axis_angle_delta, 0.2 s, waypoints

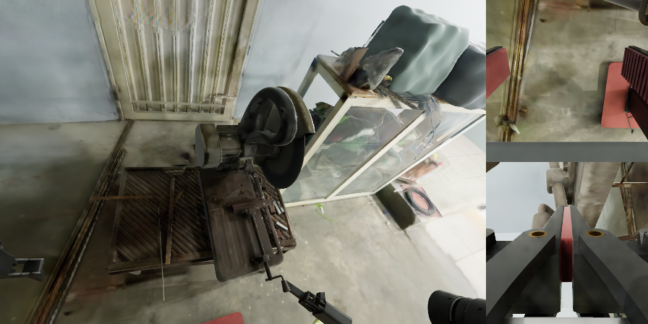R 201 -287 56, 74 67 -7, -5 -5 -100, 0. L 374 469 178, 0 1 -100, 2 -100 -1, 86. Camera 185 111 864, 56 -35 -75, -26 -93 25

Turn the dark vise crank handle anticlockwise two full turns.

right position: -0.1 0.6 1.4; rotation: 0.69 -0.42 0.59 0.6
